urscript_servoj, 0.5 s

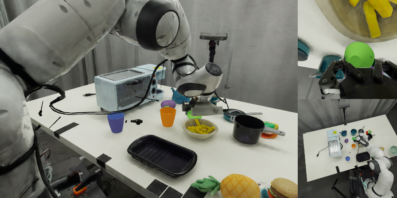R joints -3 54 16 -86 41 158 -87, 773 179 33, 34 48 -81, -82 58 0, 72. Camera 33 -383 466, 58 73 -37, 78 -62 -1
servoj([-0.0525, 0.9395, 0.2833, -1.5030, 0.7168, 2.7575, -1.5168])
rq_move(47)

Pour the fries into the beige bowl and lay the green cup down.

servoj([-0.0544, 0.9467, 0.2883, -1.4943, 0.7120, 2.7581, -1.5113])
rq_move(146)
